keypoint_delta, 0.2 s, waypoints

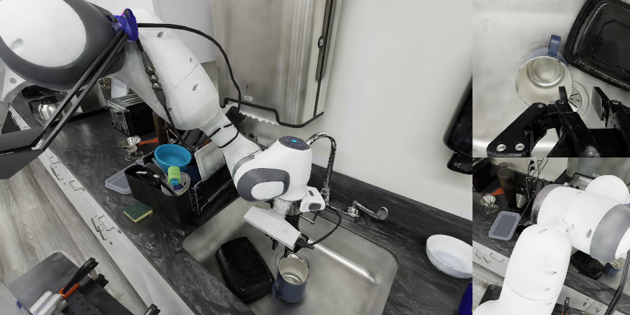R 112 576 442, -1 100 -2, -74 0 67, 35. Camera 740, -2 51 86, 100 3 0

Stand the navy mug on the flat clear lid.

R506499502506501501500500508
